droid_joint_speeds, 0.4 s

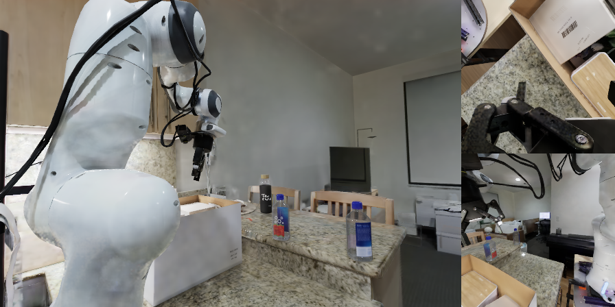R joints 13 7 23 -99 6 90 79, 405 326 380, -34 -4 -94, 63 73 -26, 88. Camera -90 -342 455, 72 70 2, 70 -72 -3

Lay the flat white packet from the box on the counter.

[0.06, 0.72, 0.04, 0.66, 0.03, -0.24, 0.61, 0.00]
